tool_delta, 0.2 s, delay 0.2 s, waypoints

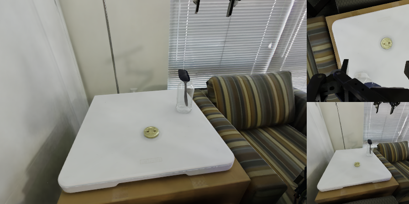R 170 0 497, -14 95 -27, -99 -11 13, 87. Camera 436, -1 50 86, 100 2 0

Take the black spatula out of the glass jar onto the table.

R357533577496508537500
